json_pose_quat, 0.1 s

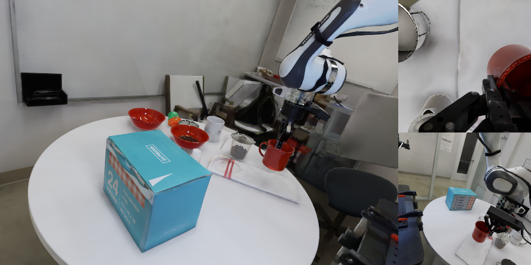R 511 -295 139, -3 5 -100, -50 86 6, 5. Camera 247 500 464, 57 -72 -41, -69 -68 23
{"arm": {"position": [0.511, -0.295, 0.139], "rotation": [0.010, 0.261, -0.965, -0.028], "gripper": 0.005}}

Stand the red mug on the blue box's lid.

{"arm": {"position": [0.514, -0.296, 0.138], "rotation": [0.008, 0.261, -0.965, -0.027], "gripper": 0.000}}
